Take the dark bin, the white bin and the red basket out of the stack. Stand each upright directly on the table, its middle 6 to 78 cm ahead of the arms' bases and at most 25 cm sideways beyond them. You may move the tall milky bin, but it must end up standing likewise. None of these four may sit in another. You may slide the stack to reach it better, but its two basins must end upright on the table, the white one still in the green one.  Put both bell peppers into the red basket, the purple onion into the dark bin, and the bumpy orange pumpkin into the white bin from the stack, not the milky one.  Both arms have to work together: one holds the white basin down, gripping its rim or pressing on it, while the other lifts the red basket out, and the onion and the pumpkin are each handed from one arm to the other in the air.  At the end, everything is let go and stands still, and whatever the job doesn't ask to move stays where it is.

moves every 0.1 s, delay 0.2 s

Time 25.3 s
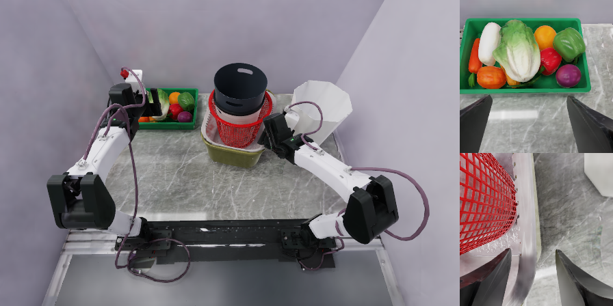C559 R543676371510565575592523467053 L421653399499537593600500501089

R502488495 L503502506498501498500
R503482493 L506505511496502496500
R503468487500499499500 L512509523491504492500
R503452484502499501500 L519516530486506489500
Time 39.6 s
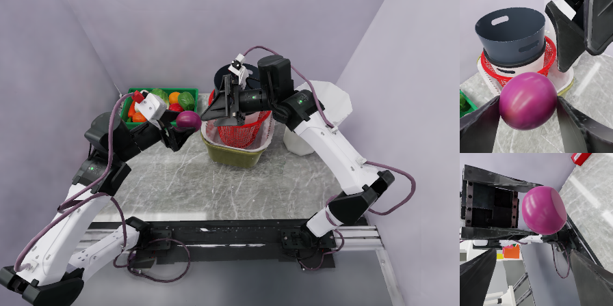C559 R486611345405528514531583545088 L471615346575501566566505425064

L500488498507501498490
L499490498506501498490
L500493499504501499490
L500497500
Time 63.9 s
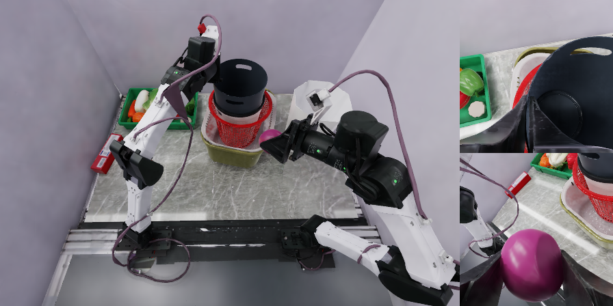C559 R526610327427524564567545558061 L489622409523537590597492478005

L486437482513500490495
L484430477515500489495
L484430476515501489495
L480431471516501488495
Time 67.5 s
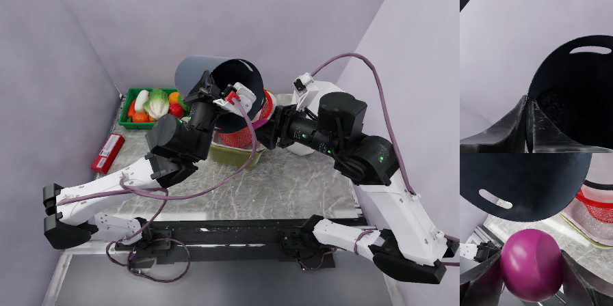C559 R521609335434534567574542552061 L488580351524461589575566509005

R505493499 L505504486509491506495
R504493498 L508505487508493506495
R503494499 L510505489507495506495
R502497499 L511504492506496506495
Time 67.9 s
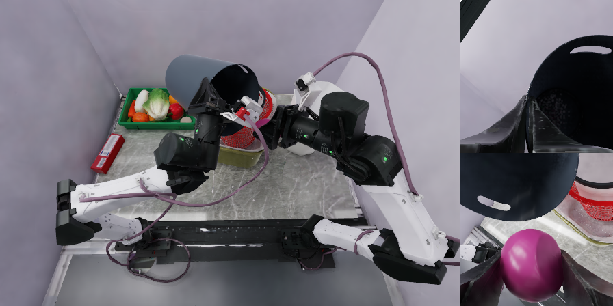C559 R523608335435533569575542551061 L488582347516457589571568520005

L512504493505497506495
L513505493505498507495
L515507492505499507495
L517508492505499508495
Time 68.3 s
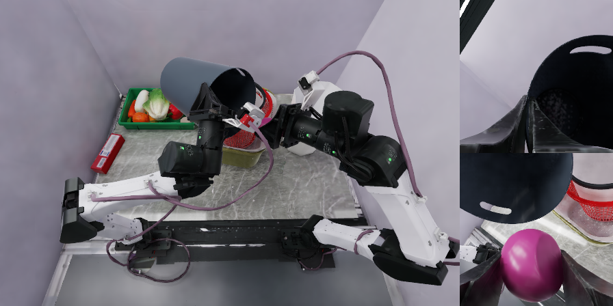C559 R523607334436533569576542550061 L487583346513456589569568525005

L517506494505500508495
L517504496504500507495
L515501497504501507495
L515500498504502506495
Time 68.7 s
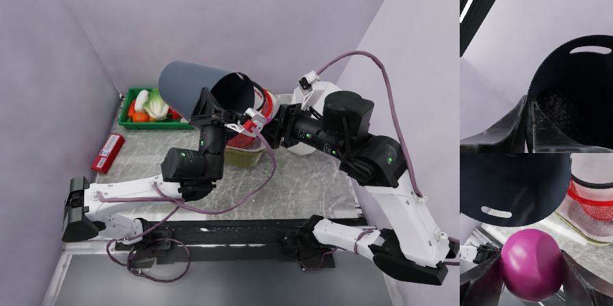C559 R523607334436533569576542550061 L487585344511455589567570527005

L516500498505502506495
L517500498505503506495
L516499498504503506495
L514498498504503505495
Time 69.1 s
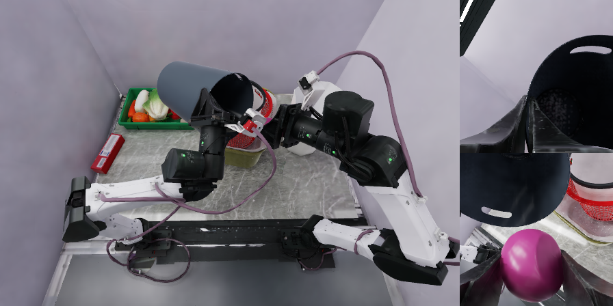C559 R523607334436533569576542550061 L487586344510456589566570528005

L509495497504503503495
L505495498504502502495
L502496499503502501495
L501497499
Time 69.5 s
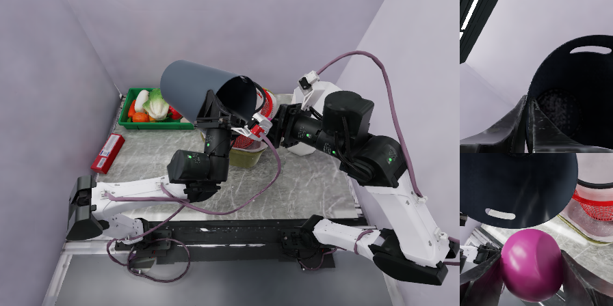C559 R523607334436533569576542550061 L491586344514454588563572528005

hold
hold
L498501501
L498501501
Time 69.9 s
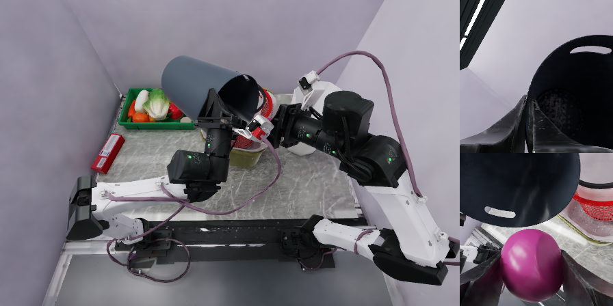C559 R523607334436533569576542550061 L492585343516452586563572529005

L498501501
L498501501
L498501501
L498501501
L498501500
L498500500
L498500500
L498500500
L498500500
L498499500
R495502505 L498500500
R490503510 L498499500
R479506520501501501490 L498500500
R471509527 L498500500
R473509526 L498500500
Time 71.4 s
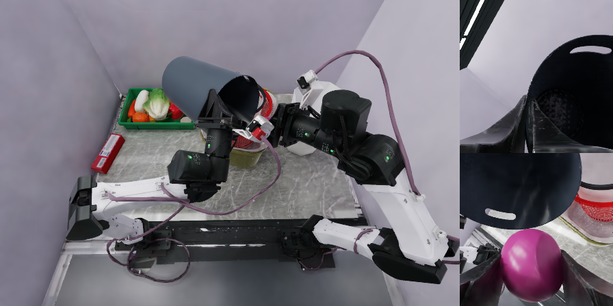C559 R522608336436534569576542550061 L492585344516452586563572528005

R471511528501502501490 L498500500
R471513529 L498499500
R474512524 L498500500
R475513523
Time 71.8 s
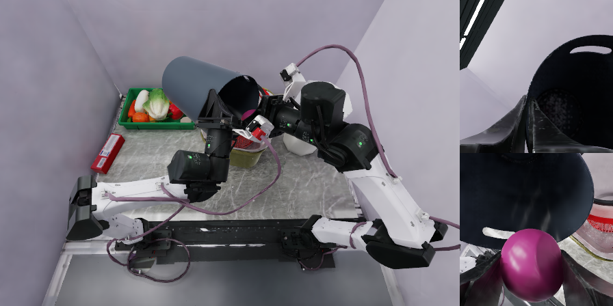C559 R513609345436532570576542550061 L492585344516452586563572528005

R478511520
R480508517
R485505512
R488503510
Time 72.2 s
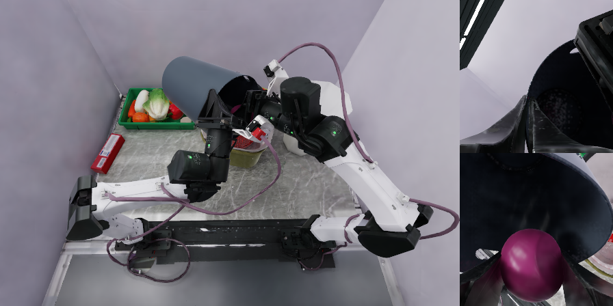C559 R506613351436533570576542550061 L492585344516452587563572528005

R490499508
R490498508
R490499507
R490498506
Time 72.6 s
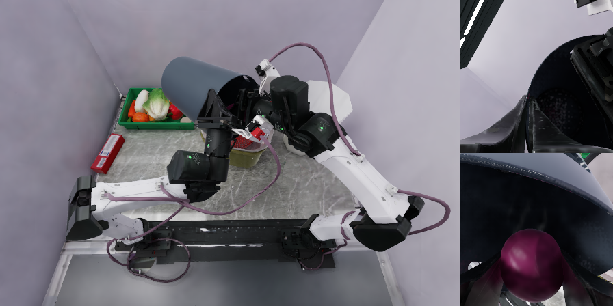C559 R503615354437534570576542549061 L491585344515453587563572528005

R491497505
R492496505
R492497505
R494497504
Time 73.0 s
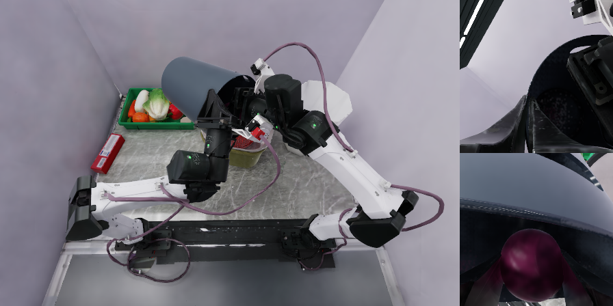C559 R501616356437534570576542549061 L491585344515453587563572528005

R495496502
R497496500
R498495500
R498496499
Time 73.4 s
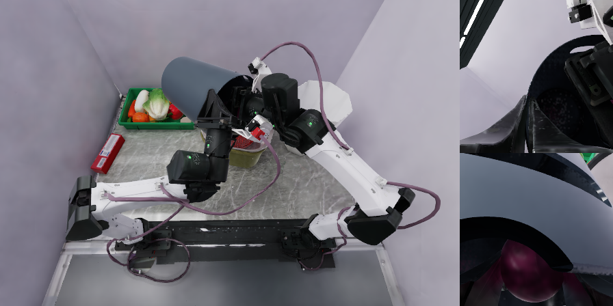C559 R499616357437534570576542549061 L491585344515453587563572528005

R498496500
R498497500
R499497500
hold
hold
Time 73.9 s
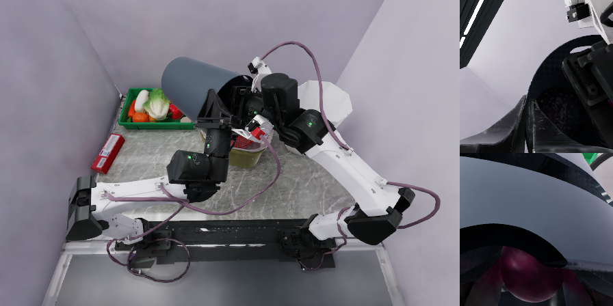C559 R499615357437532570576542549061 L491585344515453587563572528005

hold
hold
hold
R500501500500501500514
R500501500500501500514
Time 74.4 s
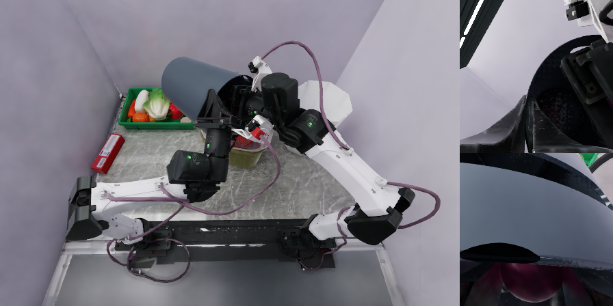C559 R499615357437532570576542549061 L491585344515453587563572528005

R500501500500501500513
hold
R501502500
R501502499
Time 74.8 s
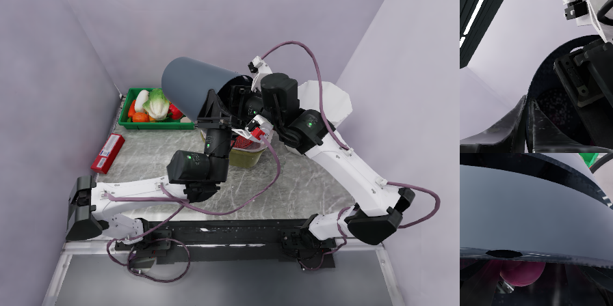C559 R499615358437531571576542549073 L491586344515453587563572528005

R501502499
R506501494
R511499490
R522496480
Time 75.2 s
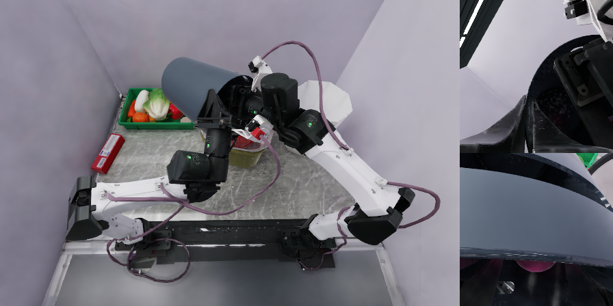C559 R499615358437531571577542549073 L491586344515453587563572528005

R532494471
R534497470
R536500469497499497500
R535507470496499496500
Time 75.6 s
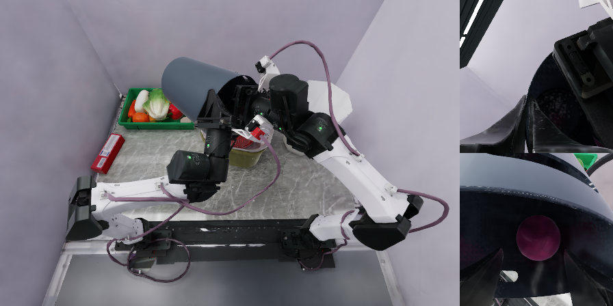C559 R503610353437528572575543550073 L491586344515453587563572528005

R536513469494499494500
R541514472494501493500 L499500499498501499495
R544511475495502493500 L497500498496502499495
R544511479496503493500 L495501497495502499495
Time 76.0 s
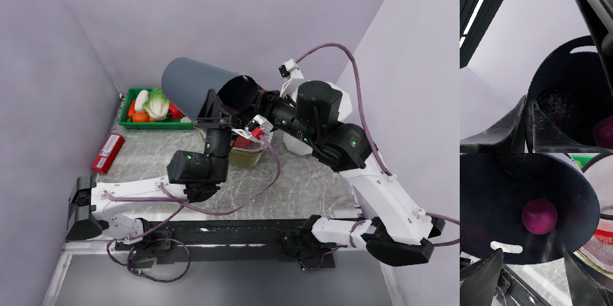C559 R514605343436525573575543550073 L491586344515453587563572528005

R545511488496505492500 L492503495491503498495
R546509495497507492500 L491505493489505498495
R547507501498509492500 L493509492486506499495
R547503501499510492500 L495512493485507499495
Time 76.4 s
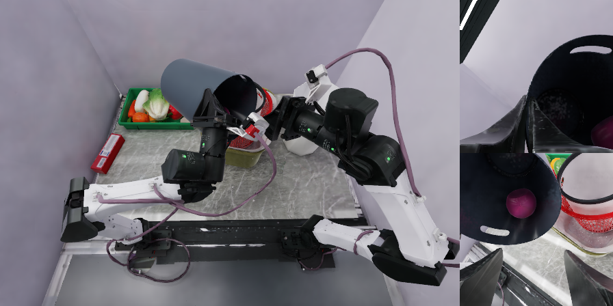C559 R528604339443528578580542543073 L488584343515456589567571523005

R548501498500510492500 L497515494484507500495
R548499497501511492500 L499517495484507501495
R535501495500507493500 L502516496487505502495
R533502492499507492500 L500513495488504501495
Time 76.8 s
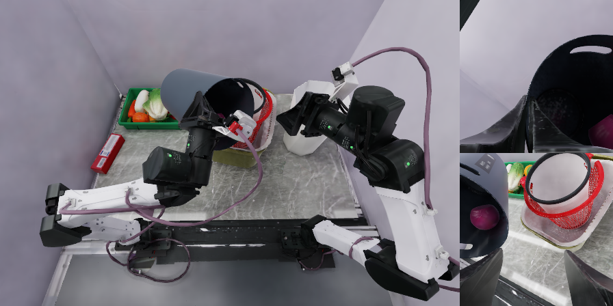C559 R544602342458529586588538530073 L484585340520466592571570510005

R535502491499508492500 L497510495488504499495
R544502490499511492500 L494507493487504498495
R533503490499508493500 L492502494490503497495
R530502486499507493500 L487499492488503495495
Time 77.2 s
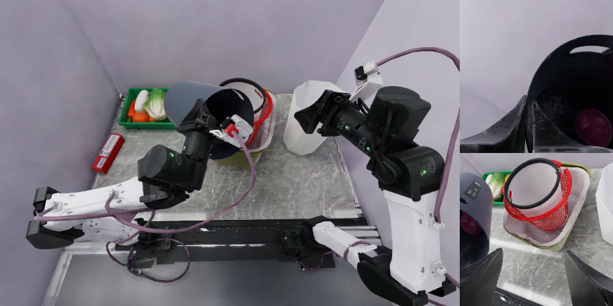C559 R554601342469529590592533521073 L484589339526475593569572501005

R529501484499507493500 L486501491486504494495
R528503486498507494500 L484503490483505494495
R520504488498505495500 L482505488481506494495
R504506490497499496500 L481508488479507494495
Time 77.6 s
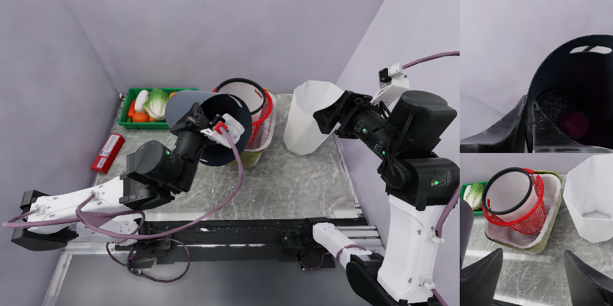C559 R568599340486528595596528506073 L481590337531485594572568487005

R498506492497496497500 L483511487478508495495
R498506494497497498500 L492517486476508495495
R498506495497497498500 L500523487475507495495
R498506496497497499500 L515529490475503496495
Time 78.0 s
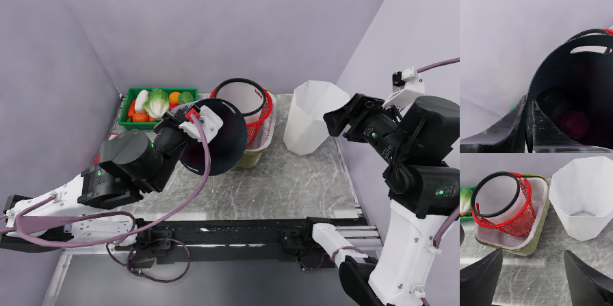C559 R569598337487528595596526505073 L476590333540500592574560468005

R498505496497498499500 L530534492475501497495
R499505497497498499500 L535533495478498498495
R500503498 L538530495480497497495
R500503500 L538527495481496496495
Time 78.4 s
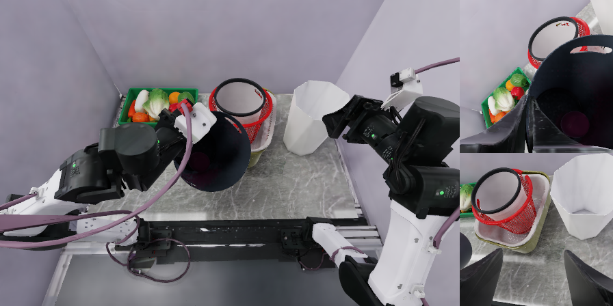C559 R569599336486529595597525506073 L482597329547520586571549450005

R500502501 L533518495483494493495
R500502502 L523507498488493492495
R500501502 L525509498488493493495
L528512499488494494495
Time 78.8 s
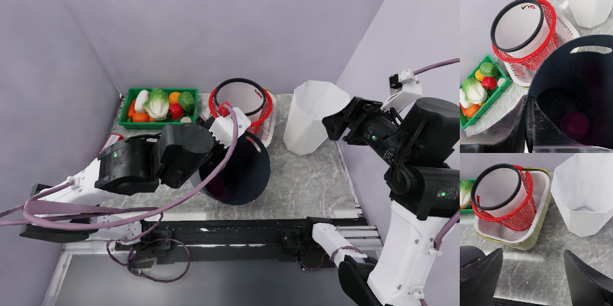C559 R569600336485530594597525507073 L494606327549536580569540440005

L534513500486494493495
L528511501490494494495
L528514505491496494495
L527514510492498493495
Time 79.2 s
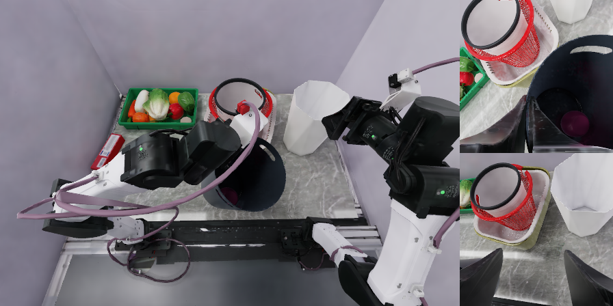C559 R569600336485531594597525507073 L505612325551547572570527434005

L530513513492499491495
L536517521494502490495
L542520525496504489495
L545523528497507488495
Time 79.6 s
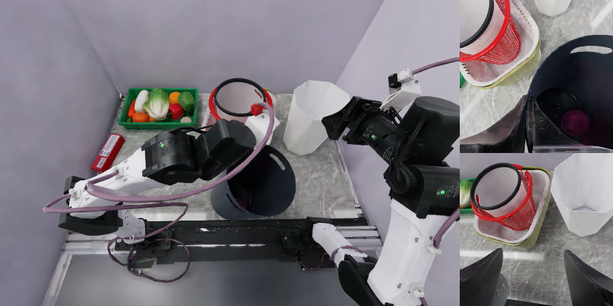C559 R569600336485531594597525507073 L512618325555553564567518428005

L536512523500505489495
L538508524501507487495
L541508525501508486495
L545513529501510485496
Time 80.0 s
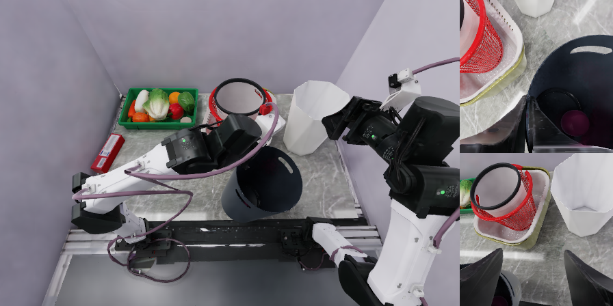C559 R569600336485531594597525507073 L519627330561556556562511422005

L538509527501507488496
L540511526501508488496
L541510525501509487496
L544513528500511485496
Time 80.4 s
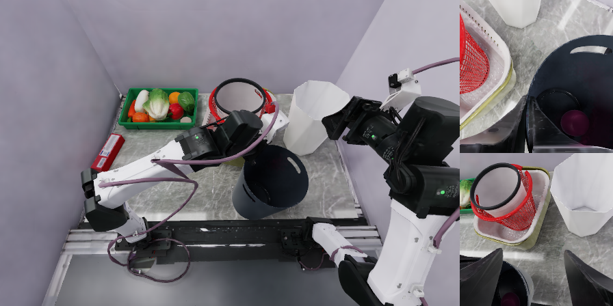C559 R569600336485531594597525507073 L528635335571553546552503415005

L536510526501508487496
L536514525501507488496
L533514521501507488496
L533513520501507488496
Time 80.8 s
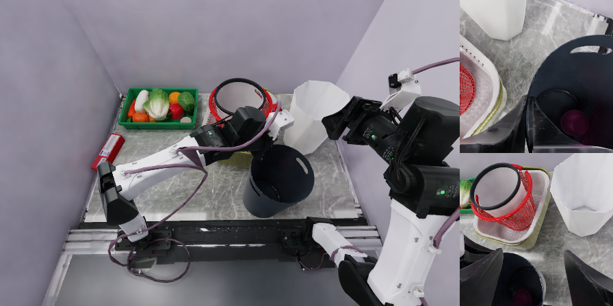C559 R569600336485531594597525507073 L536641340579550536543497410005

L525508518501504490496
L519508516502501492496
L513507513502499492496
L511507511502498493496
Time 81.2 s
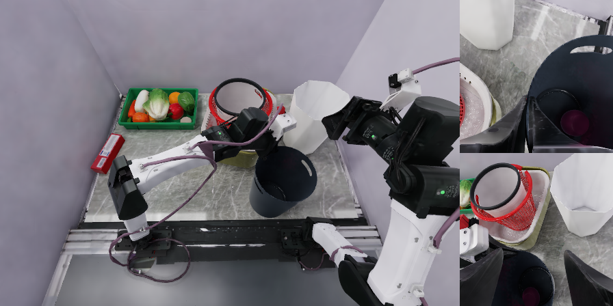C559 R569600336485531594597525507073 L542648343584546528535493406005

L510508513502497494496
L509504513502497494496
L509503514502496494496
L508505514502496494496
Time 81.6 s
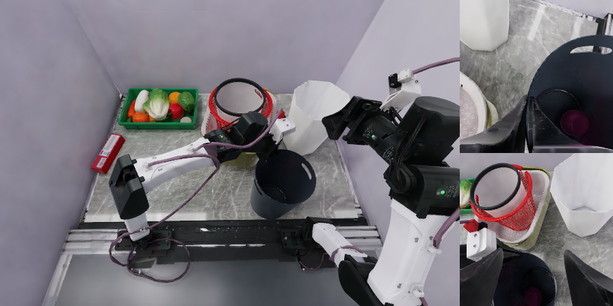C559 R569600336485531594597525507073 L543652342585545526532492406005

L507507514502495495496
L507507513502495495496
L507504513502495496496
L507500513502495495496
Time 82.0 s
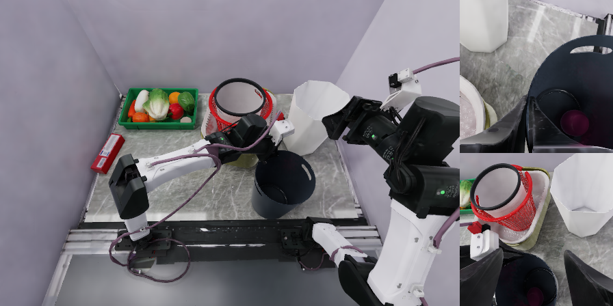C559 R569600336485531594597525507073 L544654343586544525532492406005

L506499513502495496496
L506499513501495496496
L506499513501495496496
L506499513501495496496
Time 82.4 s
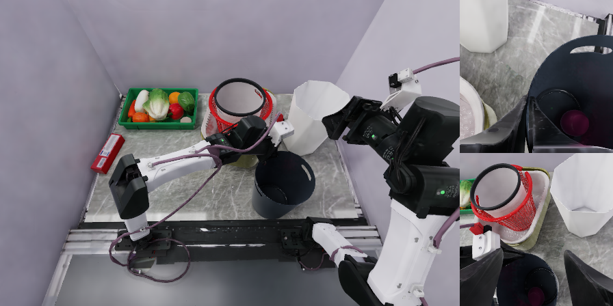C559 R569600336485531594597525507073 L544655343587543525532492405005

L505499512501495497496
L503498510501496497496
L501498507501496498496
L500499505501497499496
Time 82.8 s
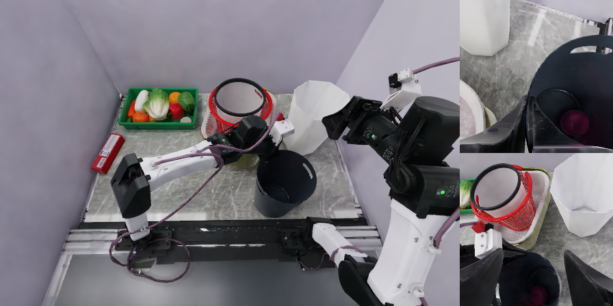C559 R569600336485531594597525507073 L545655344587541526532492406005

L499500503
hold
hold
L499501498
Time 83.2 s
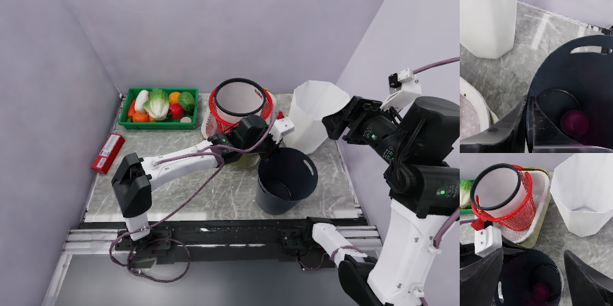C559 R569600336485531594597525507073 L546655346587539530535493407005

L499501498
L499501498
L499501499
L499501499
hold
hold
hold
L499501498
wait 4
L499501499499500501538
L500501499499501501538
L499501499500501501531
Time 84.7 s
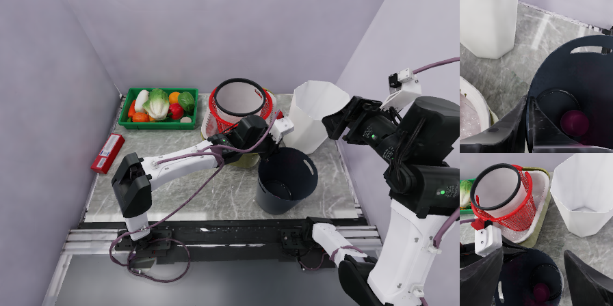C559 R569600336485531594597525507073 L546655346587539530536492407009

hold
hold
hold
hold
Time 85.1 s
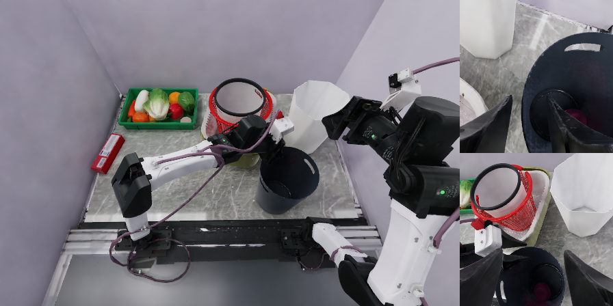C559 R569600336485531594597525507073 L546655346587539529535491407042

L496495500
L493488499
L483474499500499501500
L475458500501498501500
L466449504502495501507
L461446508502493500507
L459456509502492502505
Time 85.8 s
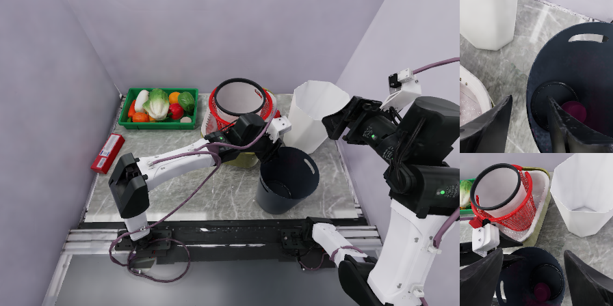C559 R569600336485531594597525507073 L540651346585543530537491408043

L456473512500490505507
L455484515499489507507
L452490516499488507505
L462490513500490506500
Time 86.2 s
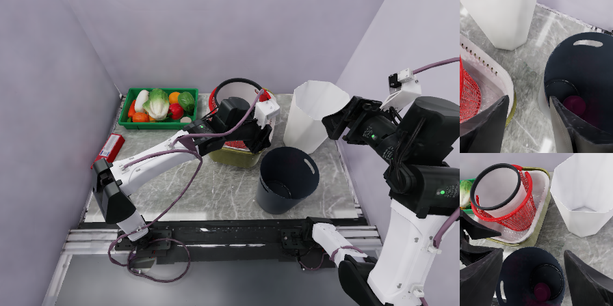C559 R569600336485531594597525507073 L529640350582544536544491411054

L461489512500491505506
L460492512500491505506
L454494515499490505505
L462495513500491504500
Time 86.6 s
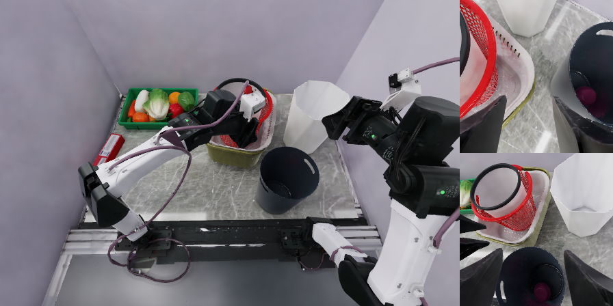C559 R569600336485531594597525507073 L517639354576548543553492415059

L462499511499492505506
L462506511499493506506
L457512514497492507500
L463512511497493506500
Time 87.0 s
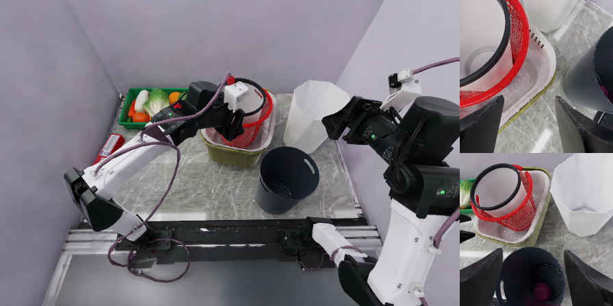C559 R569600336485531594597525507073 L506636360572549550560493420065

L465513510497494505505
L466514509497495505505
L461516512496494505500
L467513510497495505500
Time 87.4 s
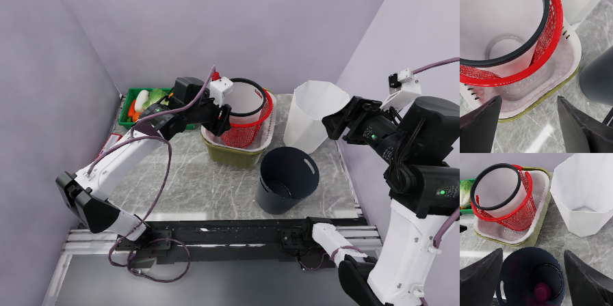C559 R569600336485531594597525507073 L495638365565552555567494426070

L468514510497496504505
L469515509497496504505
L464517512496496504500
L469514510496496504500
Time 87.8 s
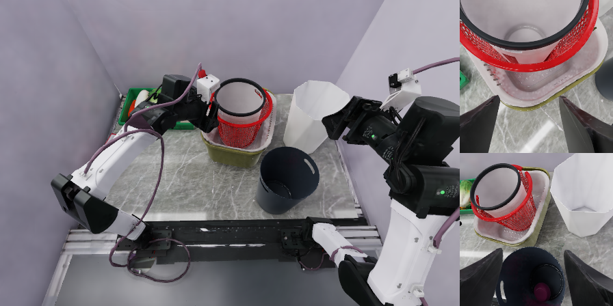C559 R569600336485531594597525507073 L484641371559555559573495431074

L470515510496496504505
L472518511496497504505
L467522514495496504500
L472522512495496503500
